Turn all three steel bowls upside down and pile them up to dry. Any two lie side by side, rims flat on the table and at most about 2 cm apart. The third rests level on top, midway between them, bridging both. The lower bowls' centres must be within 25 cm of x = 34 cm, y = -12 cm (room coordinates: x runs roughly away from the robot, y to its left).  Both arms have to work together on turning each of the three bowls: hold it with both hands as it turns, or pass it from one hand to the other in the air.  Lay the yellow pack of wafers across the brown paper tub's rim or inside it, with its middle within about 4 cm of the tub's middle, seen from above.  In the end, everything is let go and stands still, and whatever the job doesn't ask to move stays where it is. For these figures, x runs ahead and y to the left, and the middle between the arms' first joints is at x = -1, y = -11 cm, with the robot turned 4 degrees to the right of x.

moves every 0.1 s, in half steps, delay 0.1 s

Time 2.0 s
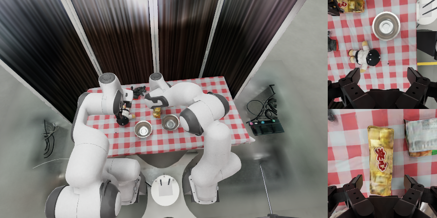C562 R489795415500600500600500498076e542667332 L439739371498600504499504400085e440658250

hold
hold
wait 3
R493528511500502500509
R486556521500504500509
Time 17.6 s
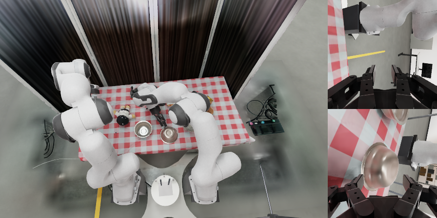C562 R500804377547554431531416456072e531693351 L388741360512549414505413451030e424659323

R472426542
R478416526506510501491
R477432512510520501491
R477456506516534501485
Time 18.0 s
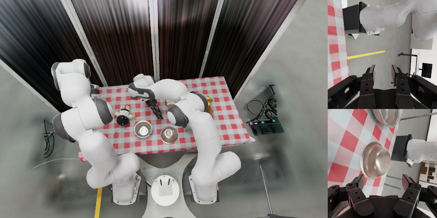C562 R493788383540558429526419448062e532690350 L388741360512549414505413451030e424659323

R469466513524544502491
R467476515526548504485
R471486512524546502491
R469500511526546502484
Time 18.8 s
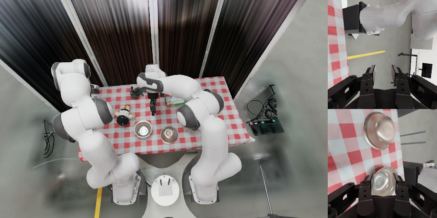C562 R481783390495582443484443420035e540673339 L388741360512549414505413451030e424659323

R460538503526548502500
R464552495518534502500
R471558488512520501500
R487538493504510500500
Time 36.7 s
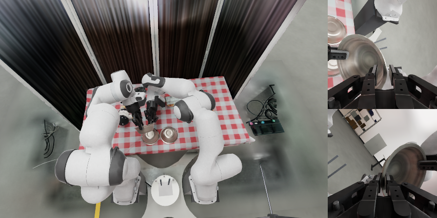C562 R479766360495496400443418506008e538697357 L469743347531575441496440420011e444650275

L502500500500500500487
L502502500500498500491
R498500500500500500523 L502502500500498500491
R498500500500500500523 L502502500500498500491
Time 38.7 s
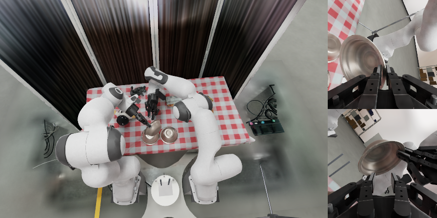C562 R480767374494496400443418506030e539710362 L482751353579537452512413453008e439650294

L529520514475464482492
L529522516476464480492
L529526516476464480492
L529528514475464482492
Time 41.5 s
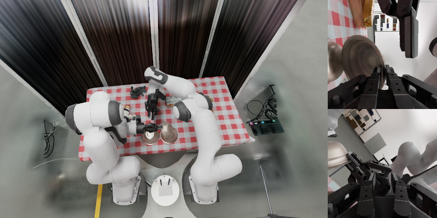C562 R480767374494497400443418506030e539710362 L497779362600506505506400500012e434659325

L480500498499500516517
L478502496498500518509
L480506496498500518520
L482508496498500520512
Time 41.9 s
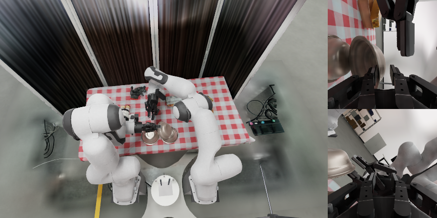C562 R480767374494497400443418506030e539710362 L493780362598518505518402501030e435655317

L486512497500500522524
L488514497500500522516
L496518498498500522527
L498522500498498524520
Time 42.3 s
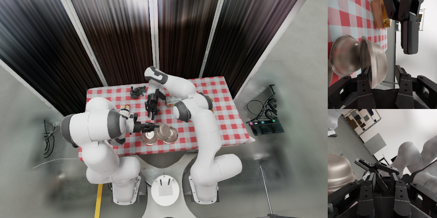C562 R480767374494497400443418506030e539710362 L491783362595532504532405501052e437653311

L500528500498498526520
L500534498498500524512
L496544498498500524508
L494550501500498526500
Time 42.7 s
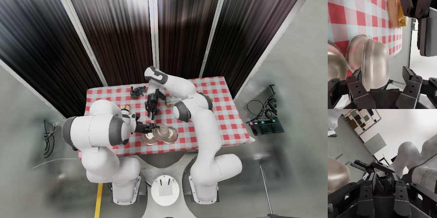C562 R480767374494497400443418506030e539710362 L489791361586551504550414503072e440652308

L476530500501498516500
L460508499
L434492498
L428488494
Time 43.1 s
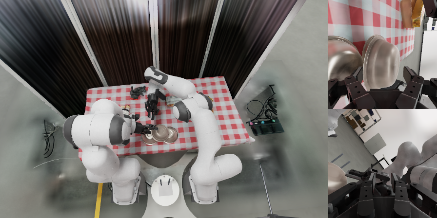C562 R480767374494497400443418506030e539710362 L482794361584554505554416503072e439652306

L444452495
L454420494
L470404495
L481416492
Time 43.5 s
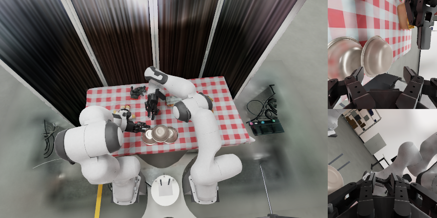C562 R480767374494497400443418506030e539710362 L472780361584554505554416502072e438650294

L492458495
L496490498
L498508496
L500504500
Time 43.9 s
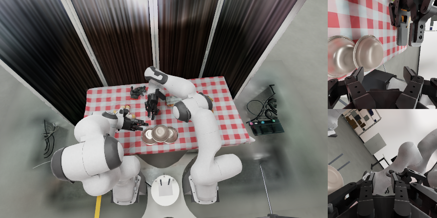C562 R480767374494497400443418506030e539710362 L471775360584554504554416503072e440649283

hold
hold
hold
hold
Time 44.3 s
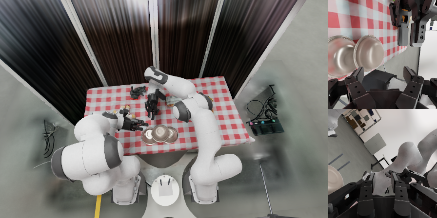C562 R480767374494497400443418506030e539710362 L471775361584554505554416503072e440649283

hold
hold
hold
hold
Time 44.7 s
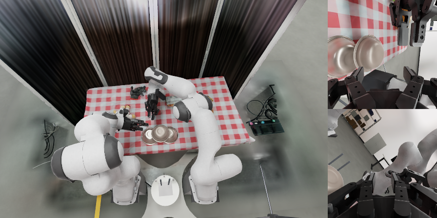C562 R480767374494497400443418506030e539710362 L471775361584554505554416503072e440649283

hold
hold
hold
hold
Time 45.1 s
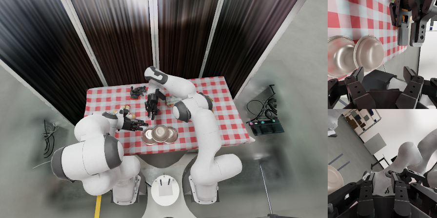C562 R480767374494497400443418506030e539710362 L471775361584554505554416503072e440649283

hold
hold
hold
hold
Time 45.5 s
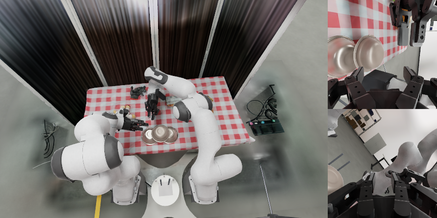C562 R480767374494497400443418506030e539710362 L471775361584554505554416503072e440649283

done
